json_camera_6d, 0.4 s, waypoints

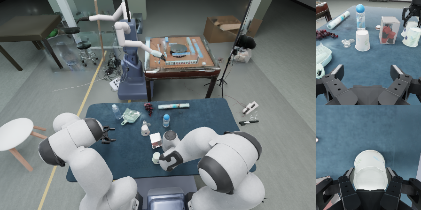R 75 380 1046, 1 63 77, 6 77 -63, 58. L -337 230 1087, 86 10 51, 28 75 -61, 85. Camera 1117, -2 -63 -78
{"right": {"position": [0.075, 0.380, 1.046], "rotation": [0.998, -0.057, 0.032, 0.064, 0.771, -0.634], "gripper": 0.058}, "left": {"position": [-0.337, 0.230, 1.087], "rotation": [0.438, -0.659, -0.612, 0.276, 0.746, -0.606], "gripper": 0.085}}

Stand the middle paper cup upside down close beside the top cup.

{"right": {"position": [0.075, 0.372, 1.035], "rotation": [0.998, -0.057, 0.031, 0.064, 0.773, -0.631], "gripper": 0.069}, "left": {"position": [-0.337, 0.230, 1.086], "rotation": [0.438, -0.659, -0.612, 0.275, 0.746, -0.606], "gripper": 0.085}}
